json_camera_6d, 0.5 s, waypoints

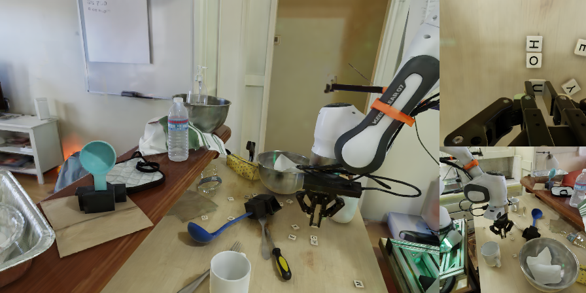R 279 220 814, -5 94 34, -96 -14 24, 17. Camera 514, 4 -94 -34
{"arm": {"position": [0.279, 0.220, 0.814], "rotation": [-0.268, 0.318, -0.909, -0.962, -0.138, 0.236], "gripper": 0.017}}

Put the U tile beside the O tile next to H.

{"arm": {"position": [0.279, 0.235, 0.818], "rotation": [-0.263, 0.314, -0.912, -0.964, -0.129, 0.233], "gripper": 0.008}}
